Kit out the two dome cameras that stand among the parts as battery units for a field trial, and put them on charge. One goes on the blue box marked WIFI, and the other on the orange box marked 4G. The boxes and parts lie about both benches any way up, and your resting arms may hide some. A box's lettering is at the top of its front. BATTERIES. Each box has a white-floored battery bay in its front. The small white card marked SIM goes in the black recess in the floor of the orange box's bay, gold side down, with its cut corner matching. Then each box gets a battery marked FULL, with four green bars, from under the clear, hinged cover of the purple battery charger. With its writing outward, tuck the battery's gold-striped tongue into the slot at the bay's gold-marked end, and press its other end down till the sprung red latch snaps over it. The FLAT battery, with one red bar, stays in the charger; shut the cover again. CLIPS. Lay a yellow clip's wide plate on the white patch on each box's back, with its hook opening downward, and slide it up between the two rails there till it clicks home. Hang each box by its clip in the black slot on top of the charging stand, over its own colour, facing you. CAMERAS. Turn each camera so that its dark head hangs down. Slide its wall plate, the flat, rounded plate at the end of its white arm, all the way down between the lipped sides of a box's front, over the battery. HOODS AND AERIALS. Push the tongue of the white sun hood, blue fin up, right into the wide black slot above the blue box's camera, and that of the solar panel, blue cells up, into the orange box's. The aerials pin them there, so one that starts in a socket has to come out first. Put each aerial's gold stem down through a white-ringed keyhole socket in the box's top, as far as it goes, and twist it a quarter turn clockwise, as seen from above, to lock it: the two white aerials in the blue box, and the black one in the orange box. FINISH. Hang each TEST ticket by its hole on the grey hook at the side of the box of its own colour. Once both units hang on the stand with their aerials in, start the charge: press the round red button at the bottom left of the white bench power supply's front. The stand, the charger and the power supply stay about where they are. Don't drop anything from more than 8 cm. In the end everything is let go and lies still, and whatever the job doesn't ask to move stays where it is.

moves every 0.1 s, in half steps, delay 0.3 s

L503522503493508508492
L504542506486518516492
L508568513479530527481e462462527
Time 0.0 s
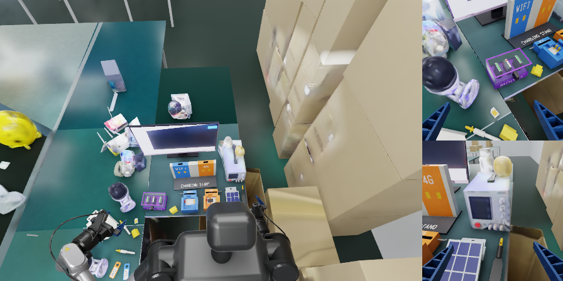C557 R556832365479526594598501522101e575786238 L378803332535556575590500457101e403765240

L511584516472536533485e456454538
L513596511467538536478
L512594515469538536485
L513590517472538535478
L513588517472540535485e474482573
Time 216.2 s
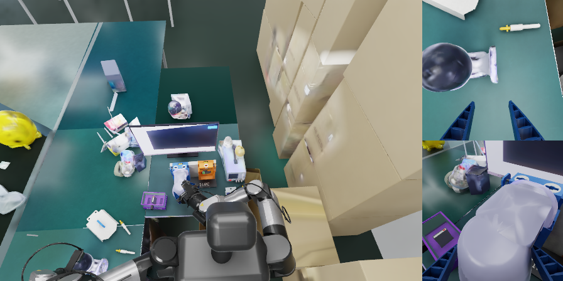C557 R457817376440549563574505567087e557753342 L349814267506597525598499481041e396706244

R499514496e504520493
R499512497
R497512497
R497512497
R497514497
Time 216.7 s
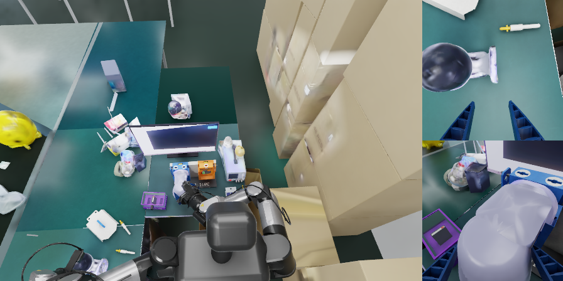C557 R457820376440549563574505567087e557756341 L349814267506597525598499481041e396706244

R499514497
R499514496
R499514497
R497514497
R497514497
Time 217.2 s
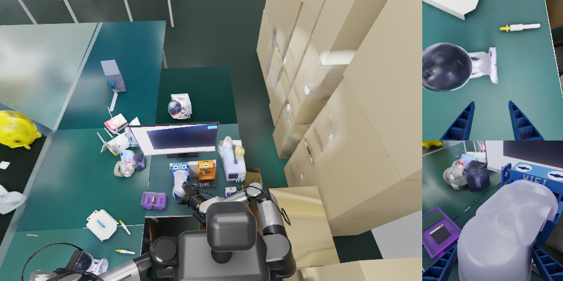C557 R456822376440549563574505567087e557758340 L349814267506597525598499481041e396706244

R499512497e504518493
R499512497e505518491
R499512497
R499512497
R497512497
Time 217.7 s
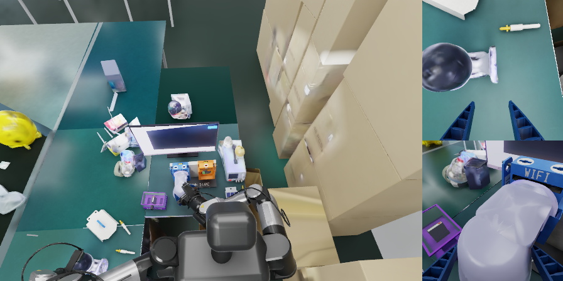C557 R456825376440549563574505567087e557760339 L349814267506597525598499481041e396706244

R497510497
R499510497
R499510497
R499510497
R499510497
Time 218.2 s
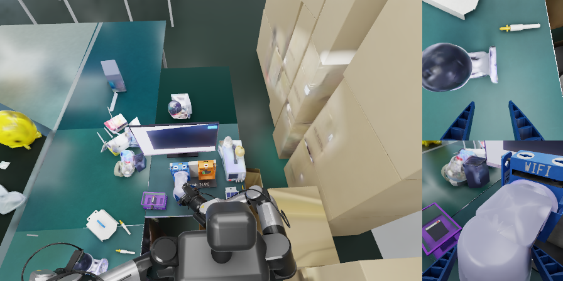C557 R456827376440549563574505567087e557762338 L349814267506597525598499481041e396706244

R499510497
R499510497
R500500500
hold
hold
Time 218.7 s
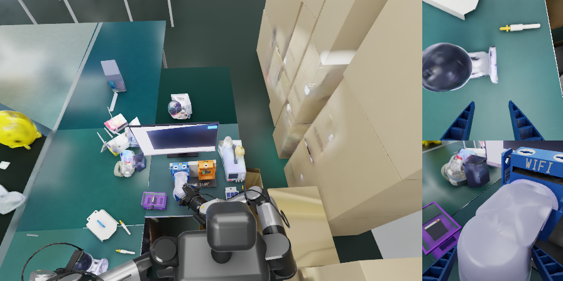C557 R456828376439549563574505567087e557763338 L349814267506597525598499481041e396706244

hold
hold
R498502499502500501515
R498502499502500501515
R501504498500500500511
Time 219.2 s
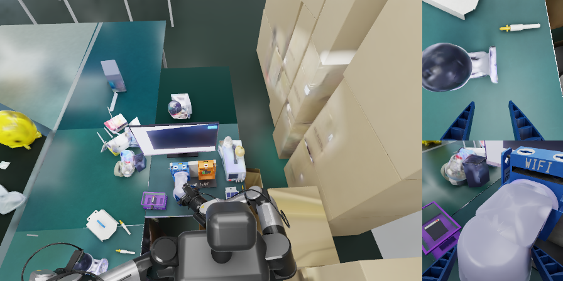C557 R456828376440549563574505567087e557763338 L349814267506597525598499481041e396706244

R501504496
R501504496
R501504498
hold
hold
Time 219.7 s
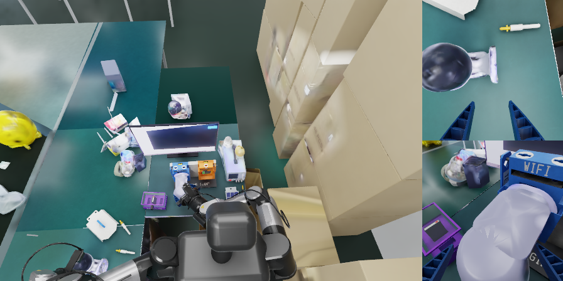C557 R456828377439548563574505567100e557763338 L349814267506597525598499481041e396706244

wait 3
R514486484 L503518505
R530474466 L503536509
R553458448 L507560517
R567448436 L505576523
R553456448 L506560519
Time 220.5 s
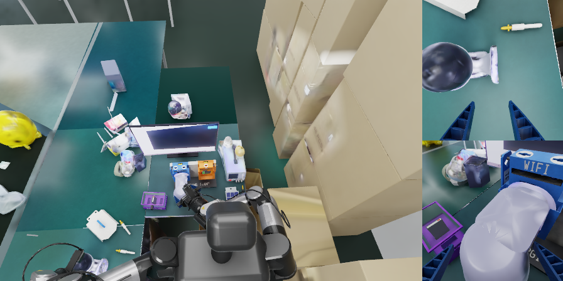C557 R458826374439548563574505567100e559763338 L349816268505597525598500481041e396707244

R534472467e537504495 L504538514
R516486489e521508494 L500518506
R507496498 L501506504
R503498503
R503498503
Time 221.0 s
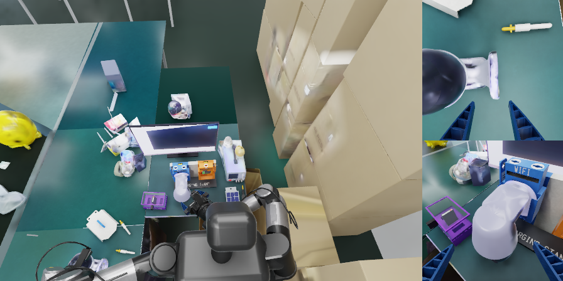C557 R469817362439549563573505568100e569761339 L350829271506597525598499481041e392715247

R503498503
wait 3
L503520505
L504542512500498500500
L508552515
L508552515501498498500
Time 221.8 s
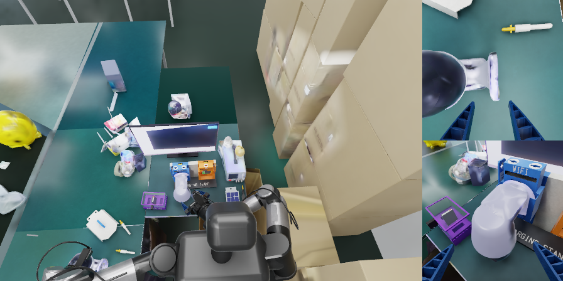C557 R470817362439549563574505567100e570761339 L350831272506597525598499481041e392716247

L506544513
L503538511
L501530509
L502524507
L503518505
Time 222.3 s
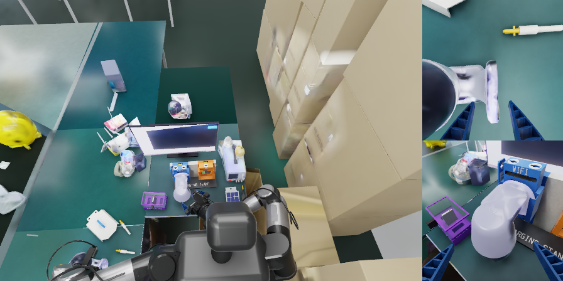C557 R470817362439549563574505567100e570761339 L352842275506597525598499482041e390724249

L501514503
L500512500
L500510500
L500504500498500499460
L501502498498500499460
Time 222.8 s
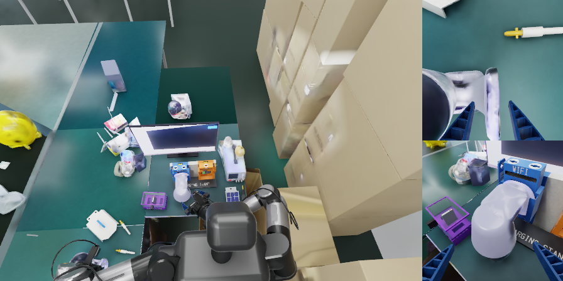C557 R470817362439549563574505567100e570761339 L352847276506597525598499482041e389729249

L501500498500500500473
L503502499500500500480
L503502499500500500480
L503502499500500500480
hold
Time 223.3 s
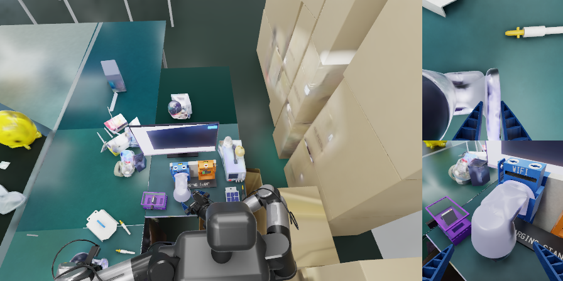C557 R470817362439549563574505567100e570761339 L352848276506597525598499482021e389729250

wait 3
L501480498
L501460498
L498450499500500500484
L498450499500500500485
L498470499499500502485
L498490499499500502485
L497498501
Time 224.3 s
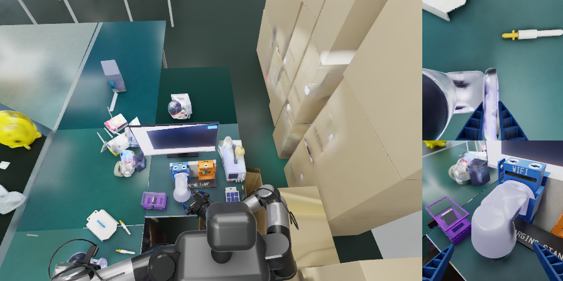C557 R470817362439549563574505567100e570761339 L352840276506597525598498483016e389723250

L496498505
L494498504
L494498504
L497498503
hold
hold
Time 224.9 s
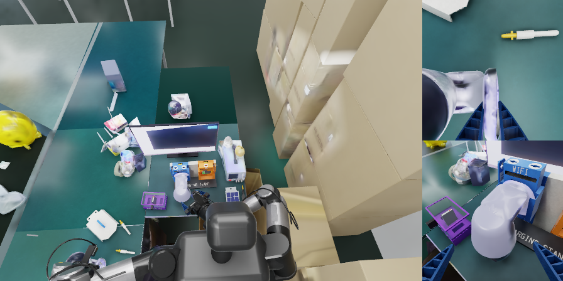C557 R470817362439549563574505567100e570761339 L352838276506597525598499483016e390720250

L487478519
L475456536
L493436567509516503490
L522430581517528506490
L562438588525540506490
L583448582531546508490
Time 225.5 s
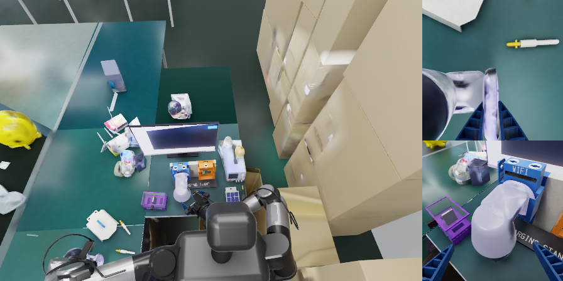C557 R470817362439549563574505567100e570761339 L350832282506596526598499481016e390717252

L598454581534548507490
L598456585535548509490
L601458584535550509490
L603458584535550507490
L605460585535550507490e509542465
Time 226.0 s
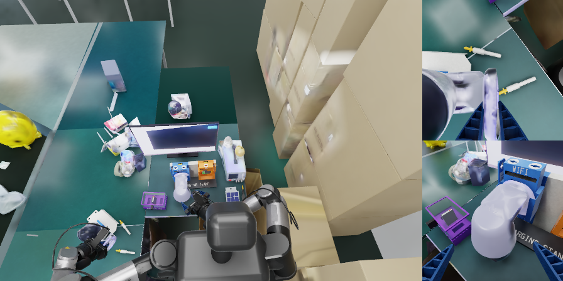C557 R470817362439549563574505567100e570761339 L368818303514588545583514446016e395711243

L607462584537550508490e502550473
L610462582537552508490
L611466579535552507490
L611466579535552507490
L613466577535552507490
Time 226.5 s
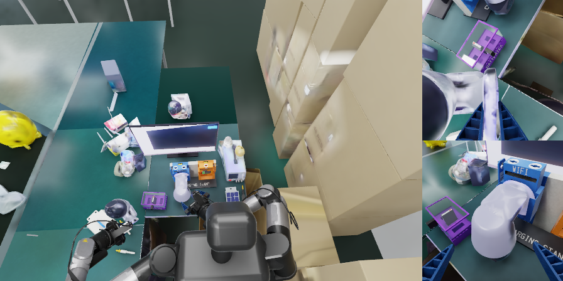C557 R470817362439549563574505567100e570761339 L395809324532573560550541424016e397718236

L615466578535552507490
L616468576535552507490
L617468574535554507490e472558573
L617468574535554507490e474558586
L618468577537552508490
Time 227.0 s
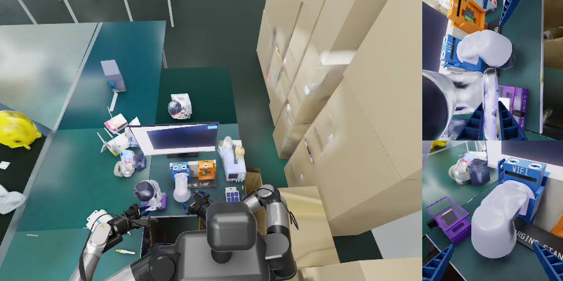C557 R470817362439549563574505567100e570761339 L423801344556557560509567427016e392730244

L619470573537552508490
L620472569535554507490
L620470569535554507490
L625474568537554508490
L628476565537554508490
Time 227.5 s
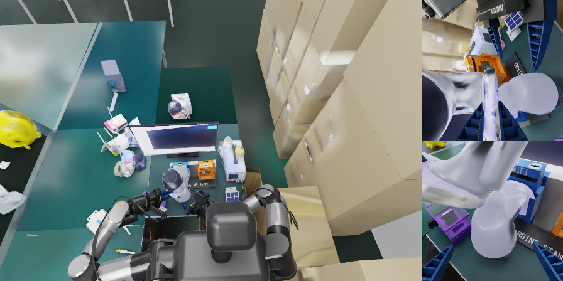C557 R470817362439549563574505567100e570761339 L452795362577546544474586455016e387743267

L621506529530542506490
L608532498522532503490e551562555
L570544473508518501490e531550514
L540530473
L516518484
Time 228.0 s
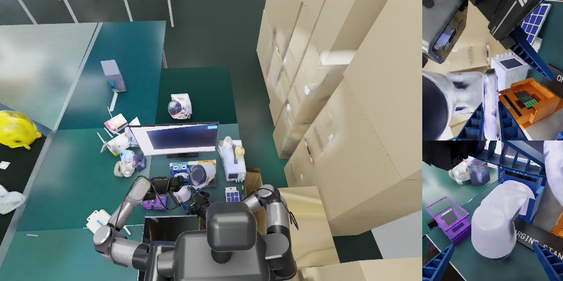C557 R470817362439549563574505567100e570761339 L481794374588543521457590497016e395758295

L509506492
L504502493
L504502493
L504502493
L504502493
